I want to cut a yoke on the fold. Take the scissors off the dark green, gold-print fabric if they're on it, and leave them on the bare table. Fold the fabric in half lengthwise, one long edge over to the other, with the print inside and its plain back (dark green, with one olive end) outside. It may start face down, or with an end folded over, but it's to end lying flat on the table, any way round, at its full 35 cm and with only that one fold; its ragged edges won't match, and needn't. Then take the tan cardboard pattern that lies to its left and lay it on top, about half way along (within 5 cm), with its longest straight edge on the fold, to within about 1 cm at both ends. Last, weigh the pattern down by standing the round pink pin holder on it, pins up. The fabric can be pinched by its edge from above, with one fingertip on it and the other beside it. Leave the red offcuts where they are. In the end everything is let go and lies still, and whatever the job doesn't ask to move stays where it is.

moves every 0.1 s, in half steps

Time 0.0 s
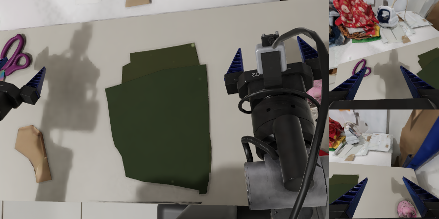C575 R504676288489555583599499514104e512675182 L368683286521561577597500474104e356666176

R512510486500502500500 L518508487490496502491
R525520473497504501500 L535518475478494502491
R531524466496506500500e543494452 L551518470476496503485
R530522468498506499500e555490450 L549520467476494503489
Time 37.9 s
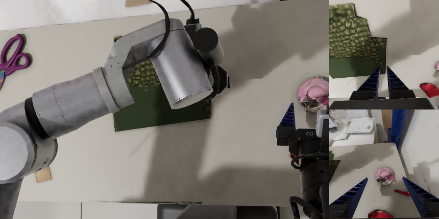C575 R528696260502561579600500497104e528662143 L468702269499600500600501507022e415613241

L470476502500464500500
L470482500500464500500
L471486499498466499505
L470490500498464499505
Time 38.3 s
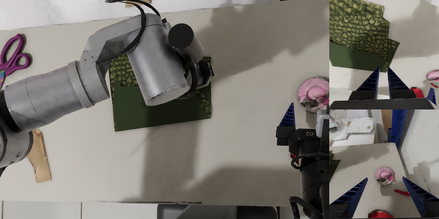C575 R528696260502561579600500497104e528662143 L462698270500600500594500535026e406610244

L468494501500464500500
L466498500500464500500
L468500501500464500500e459508506
L467502503500464500500e460510504
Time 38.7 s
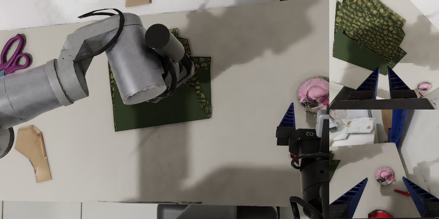C575 R528696260502561579600500497104e528662143 L456697272499600501582500558027e399609245

L470506498498464499505
L468506501498464499505
L469510500500464500500
L470512500500464500500
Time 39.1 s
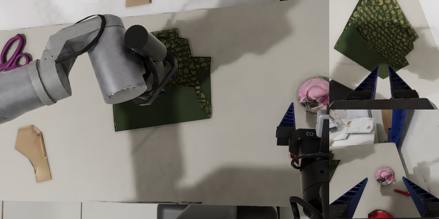C575 R528696260502561579600500497104e528662143 L449699272500600500562500579031e392609245

L471516499498464499500
L470520502500464500500
L473520500499468502500
L479518498499472502500
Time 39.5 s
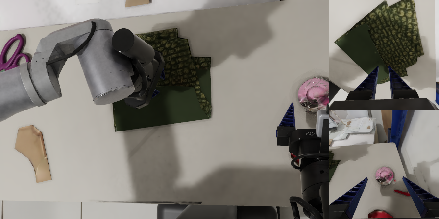C575 R528696260502561579600500497104e528662143 L443702273499600500536500593031e386610245

L484514501500478500500e481516497
L491508500498490499500e488514498
L493506496498490499500
L491506500500488500500
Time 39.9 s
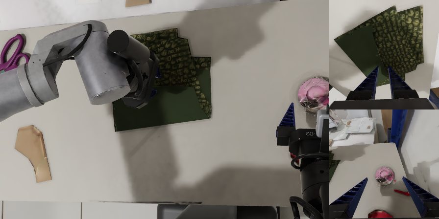C575 R528696260502561579600500497104e528662143 L441704273500600500526500597031e384612244

L492508498500488500500
L492508498500488500500
L491508500500490500500
L489508499500488500500
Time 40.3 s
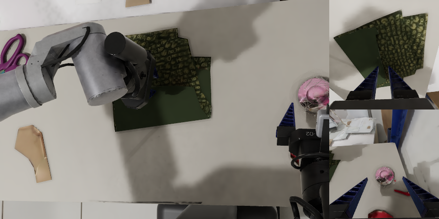C575 R528696260502561579600500497104e528662143 L439706274500600500517500599031e383613244

L494504499500492500500
hold
hold
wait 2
L498502495498496499500
